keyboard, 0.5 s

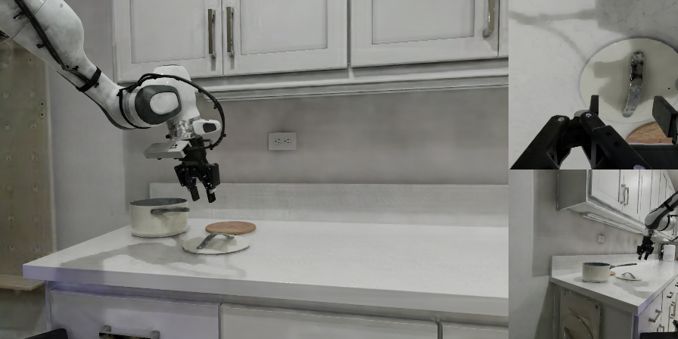R -139 118 880, 18 96 22, -81 2 59, 55. Camera 276, 0 5 100, 100 1 0

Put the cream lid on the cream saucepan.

> a2 f8 w21 i1 q1
